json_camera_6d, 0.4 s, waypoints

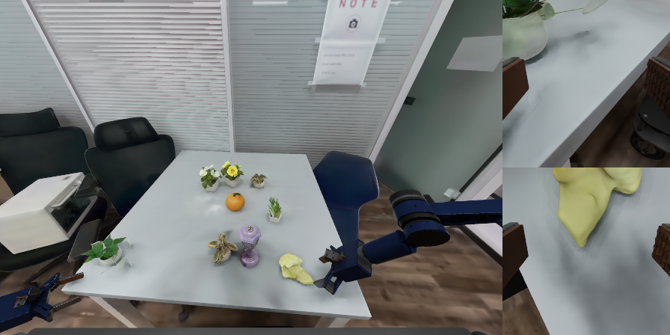R 220 340 553, -37 64 67, 49 -48 73, 75. L -563 393 564, 78 -5 62, 57 44 -69, 74. Base. Camera 668, 0 -83 -55
{"right": {"position": [0.220, 0.340, 0.553], "rotation": [-0.791, -0.597, 0.133, 0.486, -0.482, 0.729], "gripper": 0.075}, "left": {"position": [-0.563, 0.393, 0.564], "rotation": [0.241, -0.895, -0.377, 0.574, 0.444, -0.688], "gripper": 0.074}, "base": [0.000, 0.000, 0.000]}

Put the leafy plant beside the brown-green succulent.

{"right": {"position": [0.220, 0.340, 0.553], "rotation": [-0.791, -0.597, 0.133, 0.486, -0.482, 0.729], "gripper": 0.075}, "left": {"position": [-0.610, 0.357, 0.616], "rotation": [0.260, -0.888, -0.379, 0.569, 0.458, -0.683], "gripper": 0.075}, "base": [0.000, 0.000, 0.000]}
